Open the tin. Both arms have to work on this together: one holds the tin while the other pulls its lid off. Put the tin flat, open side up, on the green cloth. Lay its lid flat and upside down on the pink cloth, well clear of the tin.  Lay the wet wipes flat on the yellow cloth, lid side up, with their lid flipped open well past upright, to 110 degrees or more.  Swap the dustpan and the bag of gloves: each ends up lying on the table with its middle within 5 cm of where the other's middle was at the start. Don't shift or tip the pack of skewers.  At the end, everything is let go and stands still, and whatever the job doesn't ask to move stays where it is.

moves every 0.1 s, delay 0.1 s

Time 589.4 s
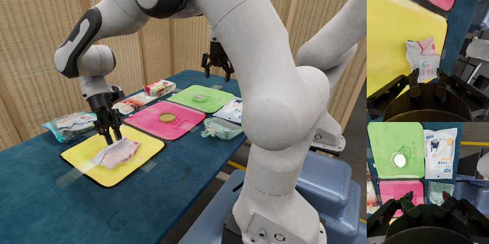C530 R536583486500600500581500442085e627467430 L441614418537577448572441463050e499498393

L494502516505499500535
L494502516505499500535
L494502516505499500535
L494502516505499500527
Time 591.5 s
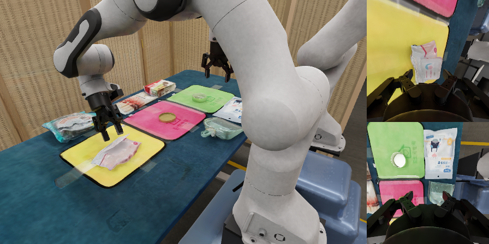C530 R536583486500600500581500442085e627467430 L439615422537580452572443461085e499498393

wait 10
L505497492505500507500
L511494483509499514500
L516497480513499519500
L521497476514498522500
L518500478514498523500
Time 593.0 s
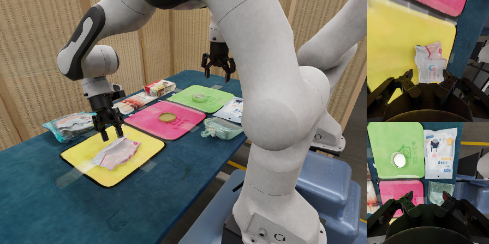C530 R536583486500600500581500442085e627467430 L439617421524590463580460455085e504491389

L513504483514499523500
L503502490513499522500
L494499496512499522500
L487489501509499517500
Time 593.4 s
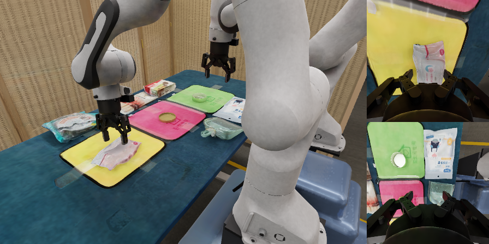C530 R536583486500600500581500442085e627467430 L440619420503598479587487452085e512481382

L482480504506499513500
L475479509503500508500
L467481513501500505500
L462489516500500503500
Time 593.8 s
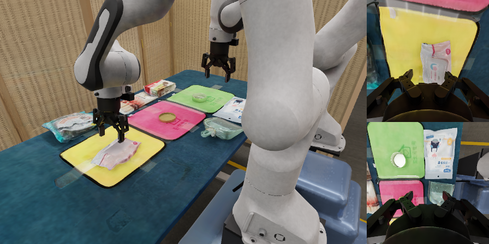C530 R536583486500600500581500442085e627467430 L435614423493599486588499452085e514479380

L459496517
L459504517
L459510517497500499500
L469512512497500498500
